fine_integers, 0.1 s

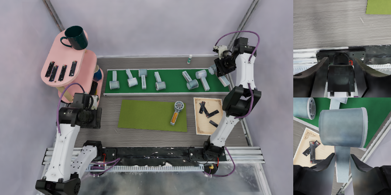R 427 -408 200, 40 13 -91, 45 -89 6, 27. L 116 298 185, 34 -2 -94, -5 -100 0, 46. Camera -166 16 966, 49 2 -87, 0 -100 -2
42675,-40845,19993,-29481,-7199,-6604,2701,11588,29754,18517,30835,-737,5365,4595

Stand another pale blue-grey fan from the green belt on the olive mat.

46353,-32765,21040,-26819,-12233,-9067,1215,11565,29736,18514,30842,-758,5378,4580
